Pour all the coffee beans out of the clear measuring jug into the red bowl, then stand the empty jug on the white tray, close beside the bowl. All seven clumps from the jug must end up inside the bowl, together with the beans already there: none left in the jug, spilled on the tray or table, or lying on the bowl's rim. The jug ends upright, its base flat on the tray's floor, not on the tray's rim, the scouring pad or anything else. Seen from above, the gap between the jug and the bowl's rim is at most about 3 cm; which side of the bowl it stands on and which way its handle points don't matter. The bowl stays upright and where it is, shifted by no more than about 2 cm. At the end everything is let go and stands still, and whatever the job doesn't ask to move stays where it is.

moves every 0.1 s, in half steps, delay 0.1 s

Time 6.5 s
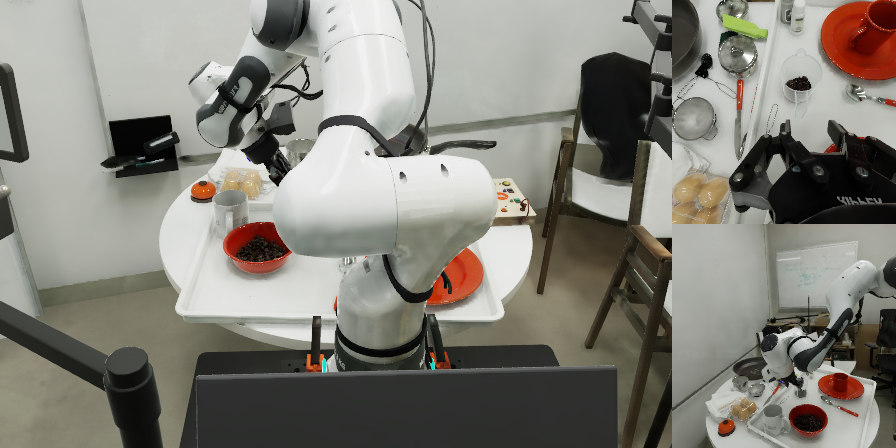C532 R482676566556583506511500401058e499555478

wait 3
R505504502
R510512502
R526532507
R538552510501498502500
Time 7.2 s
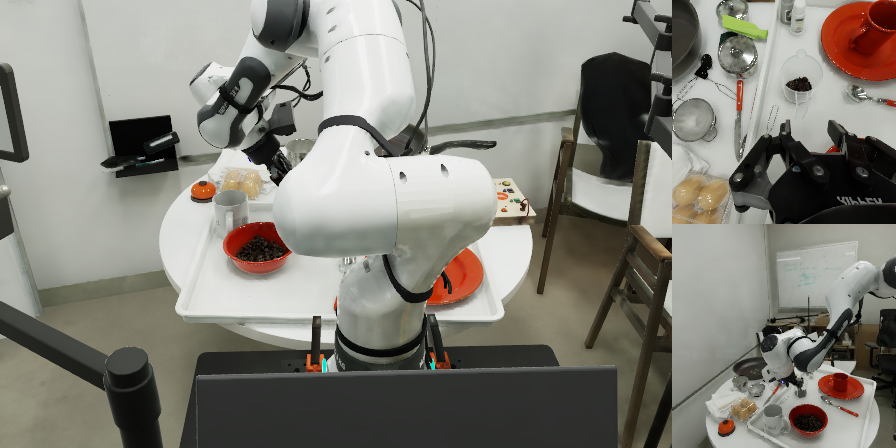C532 R484677566556582506511500401058e500556478

R547570512
R547580514
R535568511501498506500
R523552511501500506500
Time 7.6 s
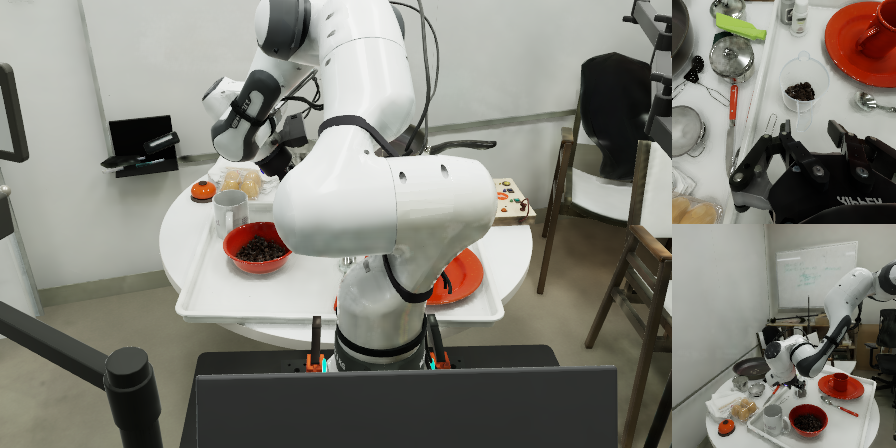C532 R490685567558582506511499401058e501559480

R507532510501500506500
R498518510504500507500
R493508508504498507460
R493504508504498507460
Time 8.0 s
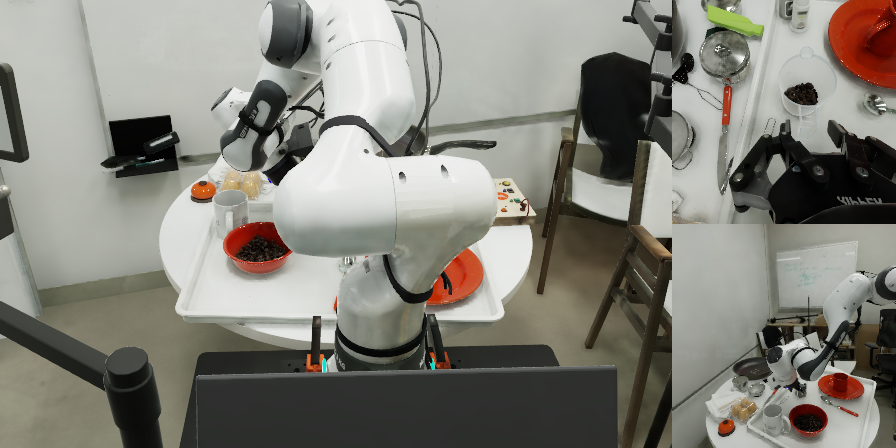C532 R493689567557582505511499401056e502562481

R494504505503500505460
R496502504501500506460
R496502504501500506467
R496502502501500506477
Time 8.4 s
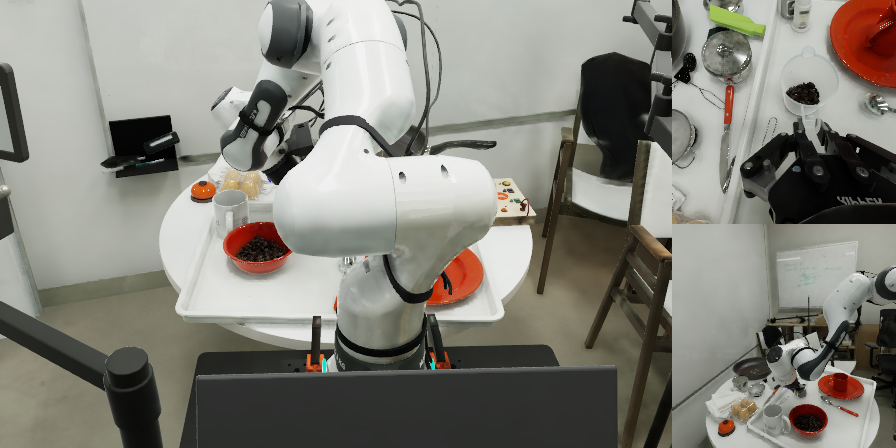C532 R493689568557582506511499401023e502562481

R496500502501500506478
R496500500501500506478
R497488499501500506478
R497476499
R497448499
R496422497
R496418493
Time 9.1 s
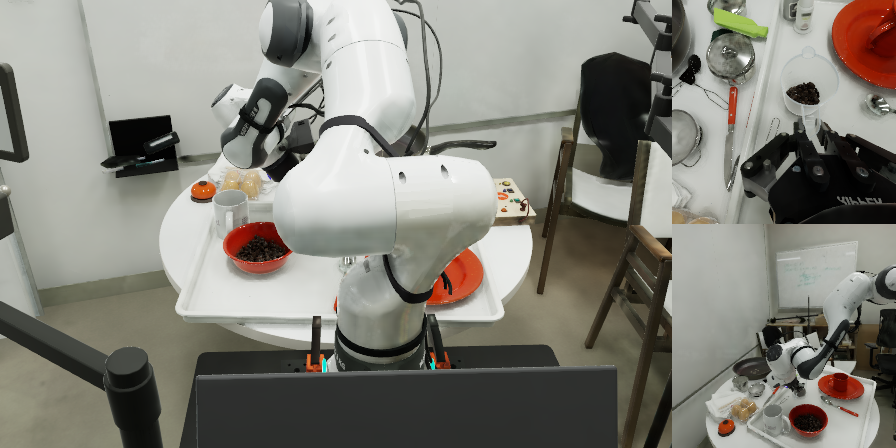C532 R493687570557582507512501401022e502561481

R498424483
R502448472
R502470468495502503490
R503486467495502503490
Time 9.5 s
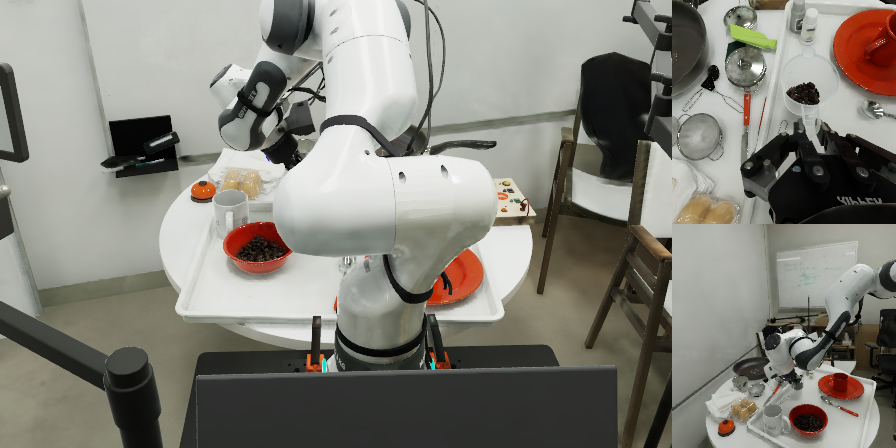C532 R492678572556582509513502401022e502557479

R502492468495502503490
R501490470495504503490
R502488472495504503490
R503486479
